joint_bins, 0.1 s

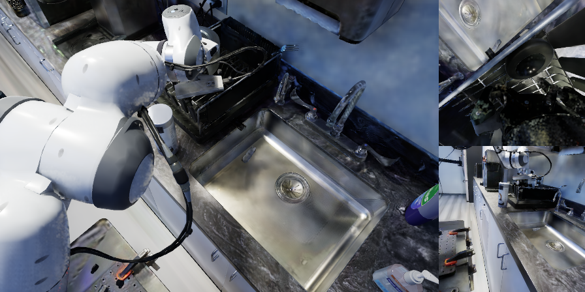R joints 15 37 11 -89 -19 129 -15, 673 279 78, 15 -7 -99, -74 65 -16, 83. Camera 227 -191 798, 40 36 -84, 68 -74 1

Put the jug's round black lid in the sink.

128 128 128 129 128 126 128 255
